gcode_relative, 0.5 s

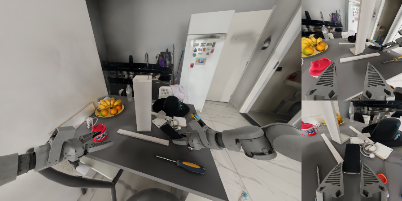R 420 -157 54, 59 43 -69, 59 -81 0, 73. L 373 277 118, 73 -52 -44, -56 -83 5, 119. Base. Camera 39 26 524, 89 -1 -46, 0 -100 0

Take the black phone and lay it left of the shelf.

T1 G91 G1 X0.2 Y1.7 Z1.3 A0.1 B-0.1 C0.1 S31.7
